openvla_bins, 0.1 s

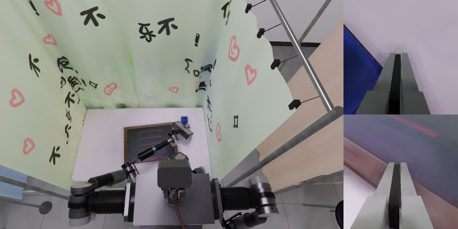R -36 311 1416, -58 -21 79, 72 -59 37, 0. L 139 107 1552, 48 -8 87, 72 61 -34, 0. Camera 1408, 2 -51 -86

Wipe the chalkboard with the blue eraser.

128 128 128 128 128 128 0 124 129 126 127 122 121 0
